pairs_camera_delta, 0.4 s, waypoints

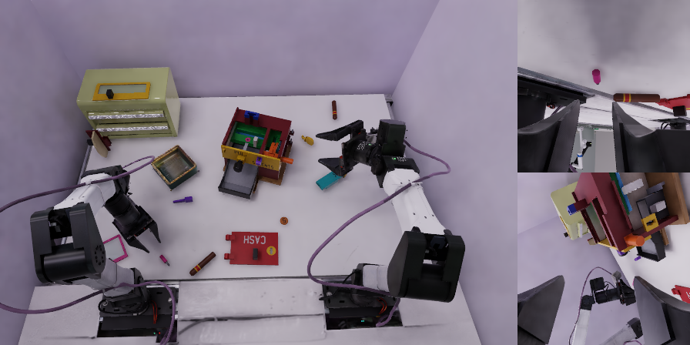R 180 -70 898, -60 -31 74, 19 85 50, 75. L -309 204 921, 23 69 69, 71 -60 37, 35. Camera 958, 1 -51 -86

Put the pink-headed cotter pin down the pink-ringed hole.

R: position x=+0 y=+0 z=+1 rotation rx=+0.0 ry=-0.2 rz=+0.2 | L: position x=+3 y=+3 z=-6 rotation rx=-1.2 ry=+1.3 rz=-1.6 grip=-1
